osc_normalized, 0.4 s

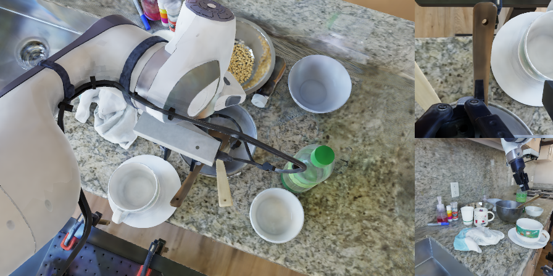R 394 -133 411, -43 2 -90, 3 100 0, 52. Camera 256 -247 1145, 26 10 -96, 36 -93 0

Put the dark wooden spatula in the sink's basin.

[-0.020, -0.048, -0.084, 0.003, 0.041, -0.001, -0.18]
